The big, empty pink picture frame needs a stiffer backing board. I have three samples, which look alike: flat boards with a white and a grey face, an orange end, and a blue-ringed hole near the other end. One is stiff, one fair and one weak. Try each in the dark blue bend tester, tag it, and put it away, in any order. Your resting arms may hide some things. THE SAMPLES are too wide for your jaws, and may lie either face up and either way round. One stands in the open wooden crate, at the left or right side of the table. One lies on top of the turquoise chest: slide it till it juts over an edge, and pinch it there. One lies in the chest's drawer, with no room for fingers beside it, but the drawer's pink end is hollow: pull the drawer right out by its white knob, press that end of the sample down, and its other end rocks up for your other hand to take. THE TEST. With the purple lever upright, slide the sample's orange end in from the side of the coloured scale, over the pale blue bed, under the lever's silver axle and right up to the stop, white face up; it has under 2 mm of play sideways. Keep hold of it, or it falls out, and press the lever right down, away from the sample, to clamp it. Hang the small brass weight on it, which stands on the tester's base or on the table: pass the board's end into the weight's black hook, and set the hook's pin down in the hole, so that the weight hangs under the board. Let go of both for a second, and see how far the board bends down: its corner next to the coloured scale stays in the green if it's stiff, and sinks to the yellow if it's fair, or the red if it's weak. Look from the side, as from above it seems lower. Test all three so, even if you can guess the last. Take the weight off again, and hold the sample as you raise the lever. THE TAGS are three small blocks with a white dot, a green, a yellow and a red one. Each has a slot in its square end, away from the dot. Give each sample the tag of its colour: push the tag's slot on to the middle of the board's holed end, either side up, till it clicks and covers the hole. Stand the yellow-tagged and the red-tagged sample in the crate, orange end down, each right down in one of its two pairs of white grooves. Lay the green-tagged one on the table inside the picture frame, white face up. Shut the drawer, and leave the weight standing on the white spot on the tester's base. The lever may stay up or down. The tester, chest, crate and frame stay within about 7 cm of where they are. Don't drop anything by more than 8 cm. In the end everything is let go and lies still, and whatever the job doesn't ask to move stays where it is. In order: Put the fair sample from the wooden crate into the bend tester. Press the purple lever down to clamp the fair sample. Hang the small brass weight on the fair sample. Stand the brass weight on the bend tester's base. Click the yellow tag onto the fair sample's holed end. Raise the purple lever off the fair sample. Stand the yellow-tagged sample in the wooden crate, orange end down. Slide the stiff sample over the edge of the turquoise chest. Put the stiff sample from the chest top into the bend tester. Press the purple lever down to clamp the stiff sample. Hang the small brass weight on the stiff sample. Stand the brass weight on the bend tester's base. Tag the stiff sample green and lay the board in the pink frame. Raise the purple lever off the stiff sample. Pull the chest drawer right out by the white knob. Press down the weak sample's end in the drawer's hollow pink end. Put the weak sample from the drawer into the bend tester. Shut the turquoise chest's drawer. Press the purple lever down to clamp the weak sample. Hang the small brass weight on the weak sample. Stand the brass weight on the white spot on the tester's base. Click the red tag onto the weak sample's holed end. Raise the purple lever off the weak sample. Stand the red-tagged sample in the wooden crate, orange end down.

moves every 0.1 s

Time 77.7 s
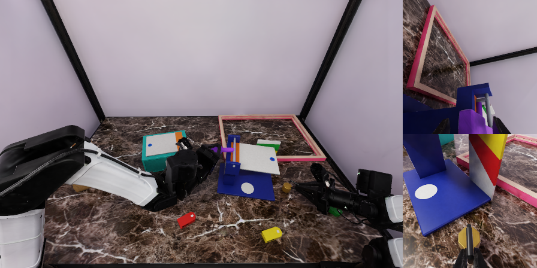C540 R583633335435542563570501572006 L514606355554514583531405496042

R503504499501502498495
R502502500
hold
hold
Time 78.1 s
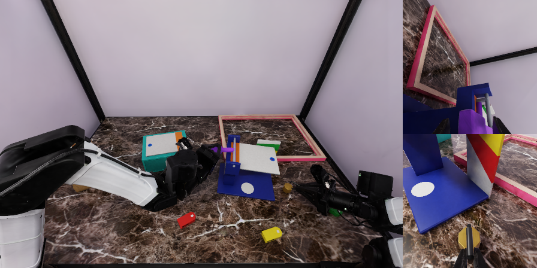C540 R584634335437543565571498570006 L514606355554514583531405496042

hold
hold
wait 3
R499500499499500500535 L499505499499500494500
R499500499499500500535 L498510498497501487500
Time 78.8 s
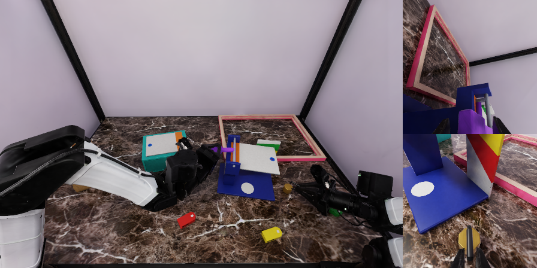C540 R584634335437543565571499570024 L514606355554513583529404497042

R505494496500499500529 L498506499496501480500
R510487493501499500500 L500505499495501476500
R513485487 L503500499496501474500
R511485484501495500500 L503494500496501471500
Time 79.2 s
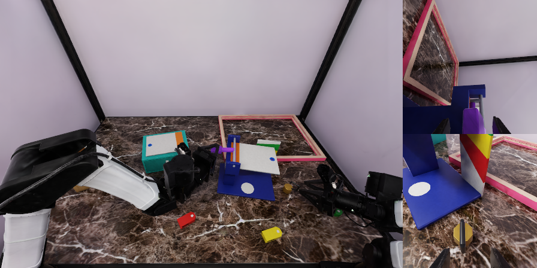C540 R588631334440542568573496568039 L514606355555505583509400501042

R502492478498490499500 L502495500497501478500
R494497473495486499500 L501498500498501486500
R481501467493479496518 L501499499499501492500
R473503462492475493518 L502501499500501496500
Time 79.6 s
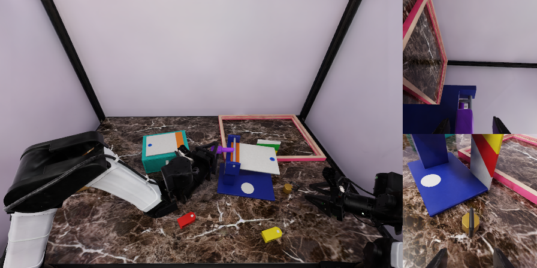C540 R589631328435546560567496574051 L514604355555499583494400503042

R469503460493472491513 L502504499
R467504458492470489500 L501506500
R469503460493470488500 L501506500
R471502462494471487500 L502505500
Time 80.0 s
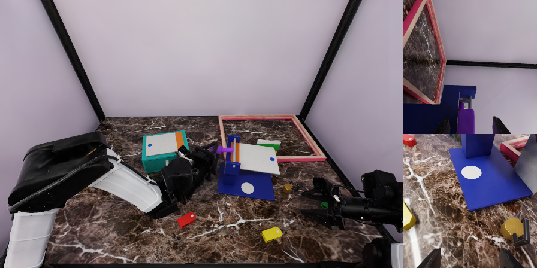C540 R580632318426555539543495590058 L514605355555498583493400503042

R472501466495472487500 L502503499
R472501468495473487500
R473499474496474487500
R475499478496476487500
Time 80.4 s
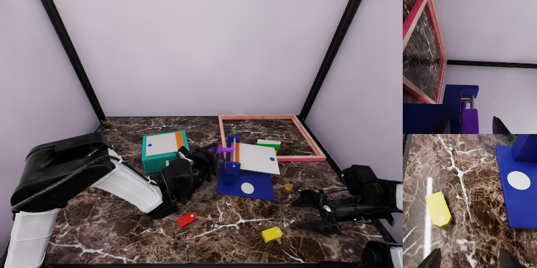C540 R570632309425564515514493599058 L515605355556498583493400503042

R476498482496477487500
R478498485495479487500
R486499490495486490500
R489500491495488490500
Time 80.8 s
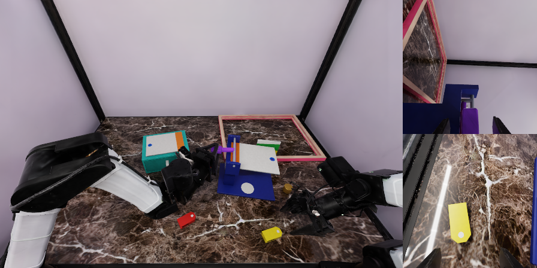C540 R563632305429571498490493599058 L515605355556498583493400503042

R491501491496489490500
R490499491497488490500
R492499492497490492500
R497501495497494494500
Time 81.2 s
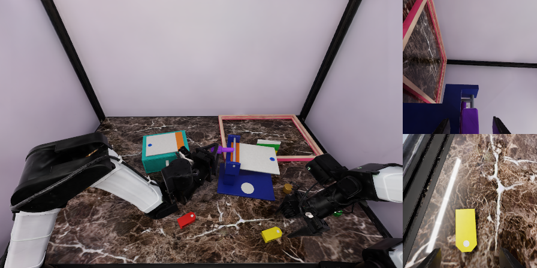C540 R559633303435575489479495598058 L515605355556498583493400503042

R498504495497496495500
R498505496497497495500
R497505497498496496500
R496506498499497496500
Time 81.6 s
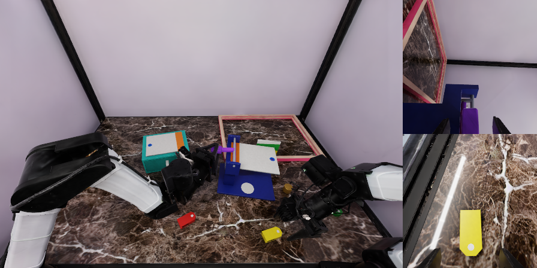C540 R559635302437576486476498597058 L515605355556498583493400503042

R497504499499498497500
R498502499500498497500
hold
R501501498499499497500
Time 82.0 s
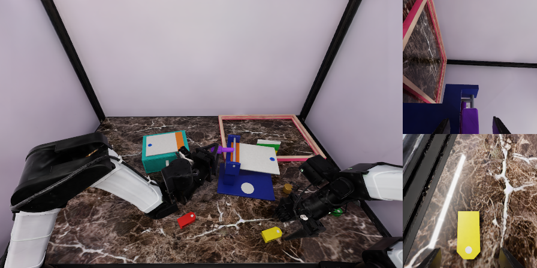C540 R558635302437577486475497597058 L515605355556498583493400503042

R501500497498499497500
R501500497498499497500
R501500497498499498500
R501499498
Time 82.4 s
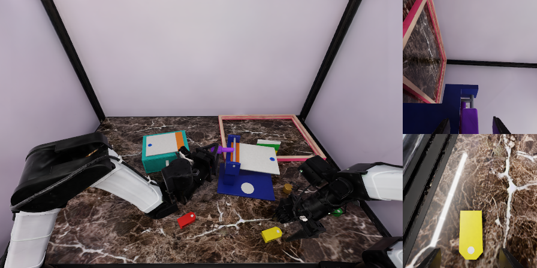C540 R558636302439578485474499597058 L515605355556498583493400503042

R500498500
R500498501
hold
hold
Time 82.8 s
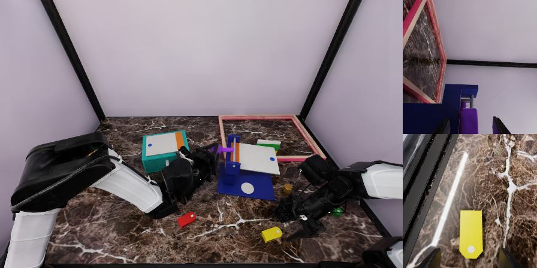C540 R558636302439578484474499597058 L515605355556498583493400503042

hold
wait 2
R498505499
R497510499
R496512499
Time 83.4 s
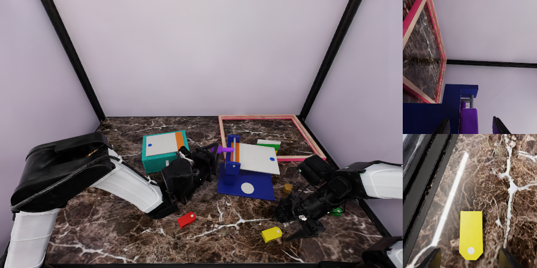C540 R558636302439578484473499596058 L515605355556498583493400503042

R496514498
R498515496
R499516495
R500514495
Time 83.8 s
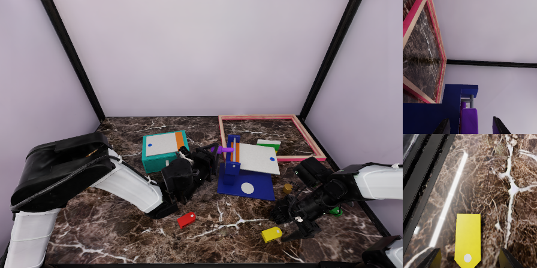C540 R556639302439578484473499596058 L515605355556498583493400503042

R500512496
R500511496
R500512495
R500513495
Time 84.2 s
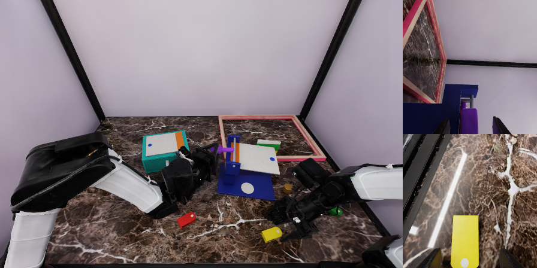C540 R556640303439578484473498596058 L515605355556498583493400503042

R501511494
R502508495
R502507495
R503507494
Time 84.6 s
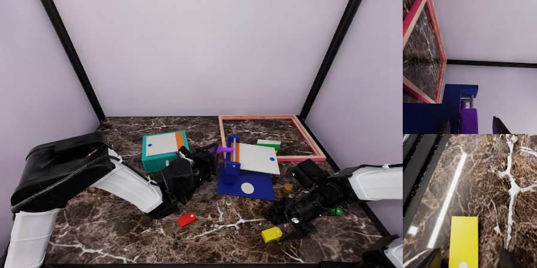C540 R555641303439578485473498596058 L515605355556498583493400503042

R503507494
R503506494
R501503497
hold
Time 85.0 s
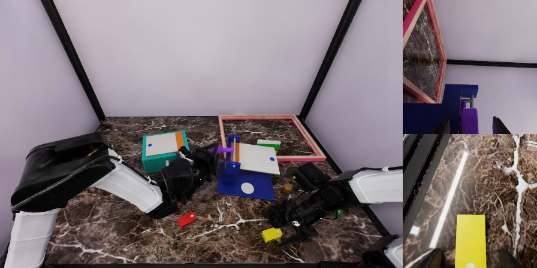C540 R556643301439578484474499597058 L515605355556498583493400503042

hold
hold
hold
hold
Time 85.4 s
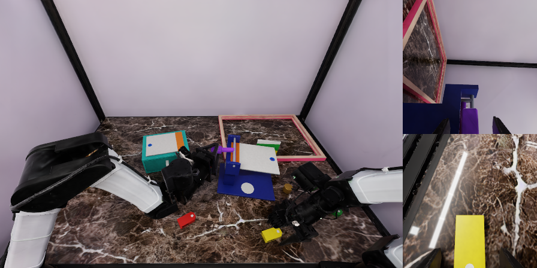C540 R556643301439578484474499597058 L515605355556498583493400503042

R501500499500500500460 L499500500500500500466
R501500499500500500460 L499500500500500500466
R501500499500500500460 L500500500500500500478
R500499500500500500474 L500500500500500500494
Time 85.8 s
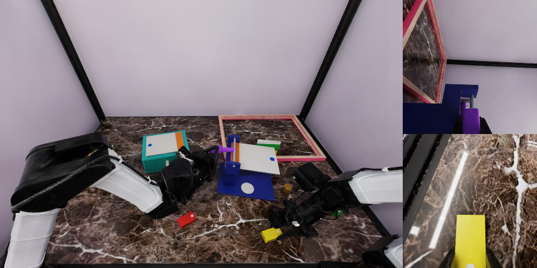C540 R556643301439578484474499597027 L515605355556498583493400503014

R500499500500500500474 L500500500500500500494
R500499500500500500474 L500500500500500500494
R501485504501501500490
R503471508501502501490
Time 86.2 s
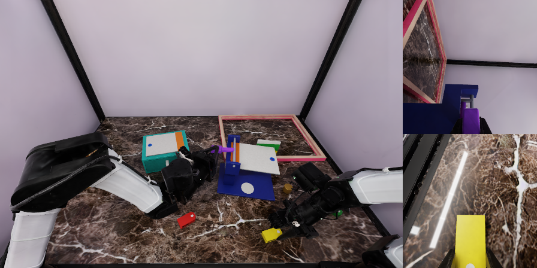C540 R556642301440578484474500597027 L515605355556498583493400503014

R503462511502503501490
R508460525502506502490
R515465531500508502490
R519473530497508502490
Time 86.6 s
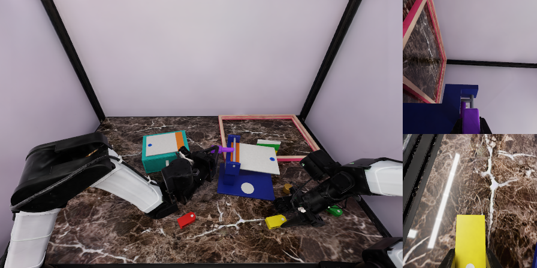C540 R559633308438578491483497598027 L515605355556498583493400503014

R519474530498507502490
R518473530498506503490
R518471532499507504490
R518470535500508505490
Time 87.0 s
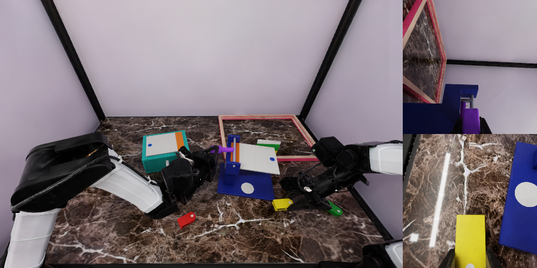C540 R567627318438579497494499600027 L515605355556498583493400503014

R518470534500508505490
R517470533500508505490
R518470534501508505490
R518469535501508505490
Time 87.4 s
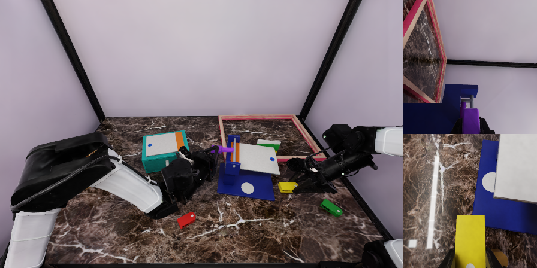C540 R573620328438578504505498600027 L515605355556498583493400503014

R518470535501508505490
R516470535501508505490
R514472532501508505490
R511475528501507505490
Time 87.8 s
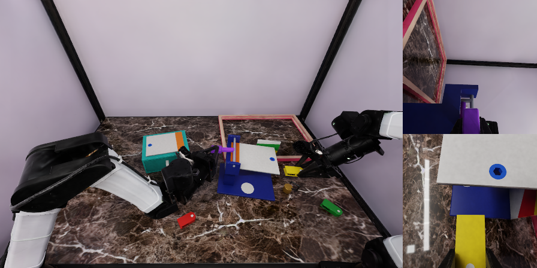C540 R579614338438578511514497599027 L515605355556498583493400503014

R509478523501506505490
R499483517500504505490
R492487511500503504490
R487490508500501504490
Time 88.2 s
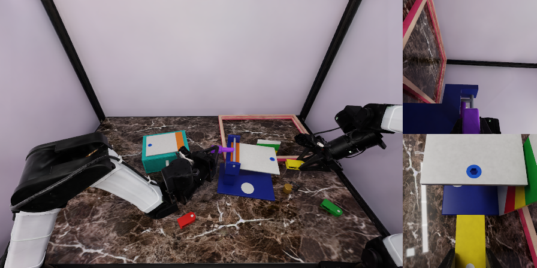C540 R580612342438577513517498598027 L515605355556498583493400503014

R487491508501501504490
R487491508501500503490
R488492509502501503490
R487493508502501503490
